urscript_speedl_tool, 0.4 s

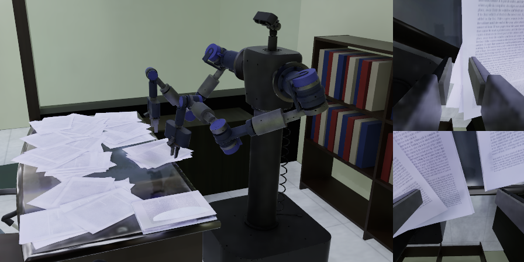R -247 782 2199, -1 100 0, -31 0 95, 90. L -117 832 1919, -16 97 16, -71 -23 67, 20. Camera 881, 0 34 94, 100 0 0

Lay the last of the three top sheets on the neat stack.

speedl(in_tool([0.000, 0.000, 0.000, 0.00, 0.00, 0.00]), a=5) # right
rq_move(1) # right
speedl(in_tool([-0.041, 0.017, 0.013, -0.01, 0.01, -0.09]), a=5) # left
rq_move(200) # left
